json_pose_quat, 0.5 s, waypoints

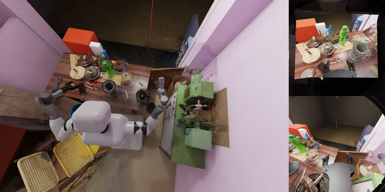R 463 -345 335, 94 22 -26, 24 -97 2, 72. L 374 418 308, 76 -34 -55, -39 -92 3, 72. Camera -7 -251 1241, 30 1 -95, 5 -100 1
{"right": {"position": [0.463, -0.345, 0.335], "rotation": [0.062, -0.788, -0.102, -0.604], "gripper": 0.072}, "left": {"position": [0.374, 0.418, 0.308], "rotation": [0.109, 0.865, -0.167, 0.461], "gripper": 0.072}}

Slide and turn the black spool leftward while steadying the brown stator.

{"left": {"position": [0.482, 0.277, 0.268], "rotation": [0.291, 0.793, 0.038, 0.534]}}
